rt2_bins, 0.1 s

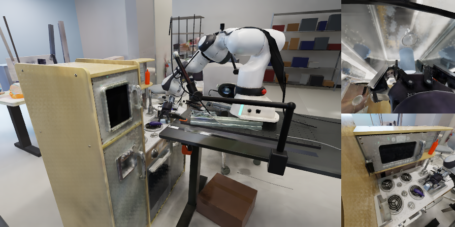R 562 -137 -31, -6 62 -78, -100 -9 0, 62. Camera -58 940 523, 43 -83 -36, -89 -46 -1

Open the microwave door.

0 128 125 136 128 128 128 77
